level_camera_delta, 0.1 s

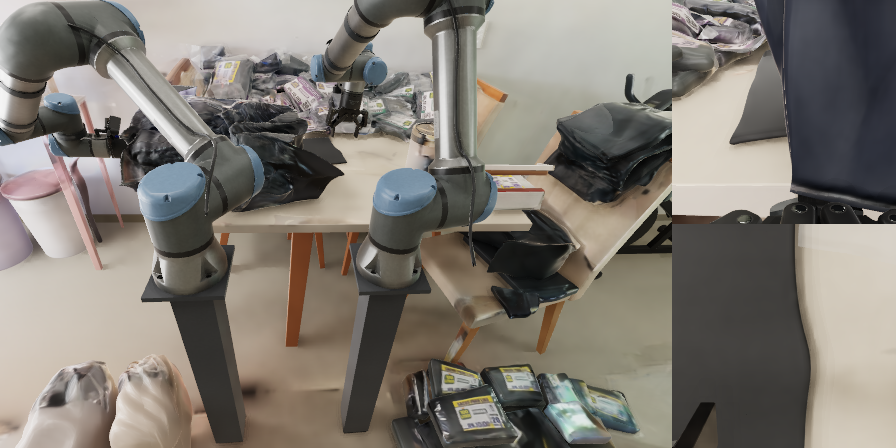R 64 504 1212, -10 100 0, 95 9 31, 88. L -533 539 1099, 93 13 34, 32 15 -93, 1. Camera 574, 4 60 80, 100 -7 0

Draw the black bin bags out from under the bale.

R499537504496498500500 L500496500500500500499
